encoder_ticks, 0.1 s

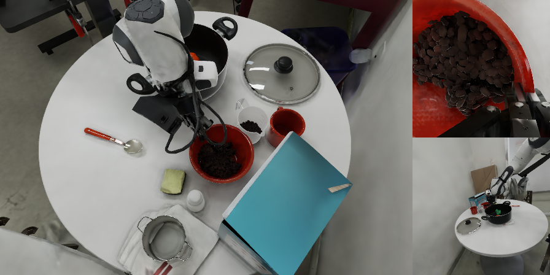R joints -18 76 18 -68 -23 161 -96, 802 -53 57, 36 6 -93, -92 -15 -36, 4. Camera 1065 -239 674, -36 28 -89, 61 79 0
1838,2908,2248,1278,1784,3875,959,4

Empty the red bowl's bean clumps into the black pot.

1825,2801,2246,1165,1784,3883,995,0
